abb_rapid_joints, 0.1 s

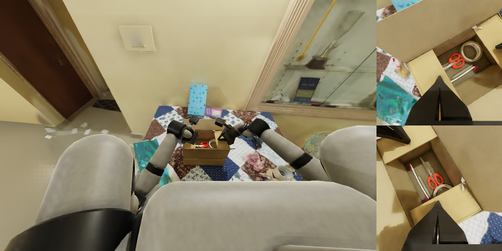R joints -4 46 -21 -125 0 52 -49, 482 -124 199, 23 49 -84, 87 -48 -4, 0. L joints 5 16 -25 -128 8 79 -2, 488 39 207, 48 -28 -83, -50 -87 0, 0. Torso joints 720. Base. Camera 63 60 746, 70 0 -72, 0 -100 0
T_ROB_R: MoveAbsJ [-3.6,46.3,-20.6,-125.0,0.3,52.4,-49.2], vmax, fine, tool0;
T_ROB_R: g_MoveTo 0.0;
T_ROB_L: MoveAbsJ [5.2,16.2,-24.8,-127.8,7.8,78.9,-1.8], vmax, fine, tool0;
T_ROB_L: g_MoveTo 0.0;
Set_torso [720.0];
Set_base [0.0,0.0,0.0];

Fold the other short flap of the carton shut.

T_ROB_R: MoveAbsJ [-3.6,46.3,-20.6,-125.0,0.2,52.2,-49.2], vmax, fine, tool0;
T_ROB_L: MoveAbsJ [5.2,16.5,-24.9,-127.8,8.6,78.7,-1.4], vmax, fine, tool0;
